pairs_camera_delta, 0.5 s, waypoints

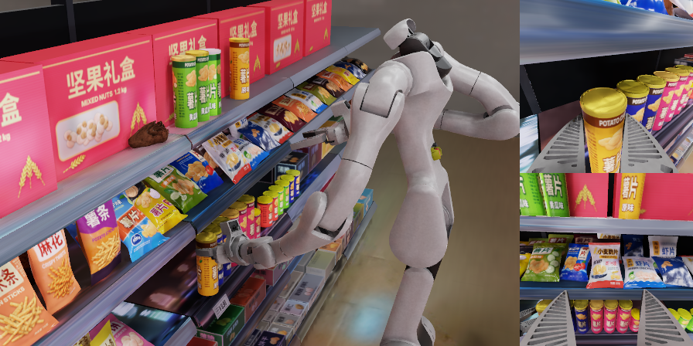R 135 -110 2112, -87 20 46, 37 -35 86, 119. L -170 251 2049, -54 8 84, 82 -19 54, 68. Camera 785, 0 -94 -34

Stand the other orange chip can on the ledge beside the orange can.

L: position x=+65 y=+1 z=-35 rotation rx=-0.7 ry=+1.8 rz=-0.2 grip=-5
